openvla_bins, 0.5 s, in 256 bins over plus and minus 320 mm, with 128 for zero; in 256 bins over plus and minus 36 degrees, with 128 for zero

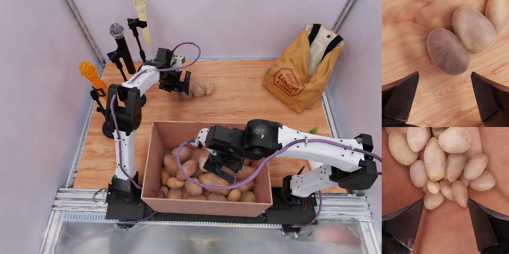R 122 124 754, -25 31 92, 43 -81 39, 81. L -58 -172 1102, 42 6 91, 88 23 -42, 91. Camera 947, -5 -48 -88

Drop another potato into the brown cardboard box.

128 128 128 127 127 129 225 131 131 136 129 128 126 255
